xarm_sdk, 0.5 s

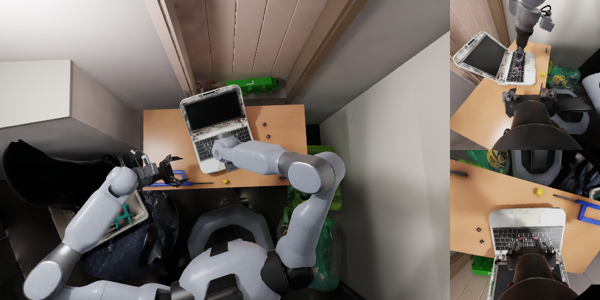R 486 -132 62, 23 0 -97, 1 100 1, 35. L 425 52 126, -1 -65 -76, -100 -4 4, 86. Camera 284 -81 1363, 13 -4 -99, -31 -95 0
right.set_servo_cartesian([486.4, -131.5, 62.0, 179.6, 13.0, 179.2])
right.set_gripper_position(336)
left.set_servo_cartesian([424.7, 51.6, 126.4, 176.7, -40.5, -85.8])
left.set_gripper_position(819)

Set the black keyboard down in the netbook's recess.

right.set_servo_cartesian([486.5, -131.5, 62.1, 179.6, 13.0, 179.2])
right.set_gripper_position(480)
left.set_servo_cartesian([424.7, 51.6, 126.3, 176.6, -40.5, -85.7])
left.set_gripper_position(816)
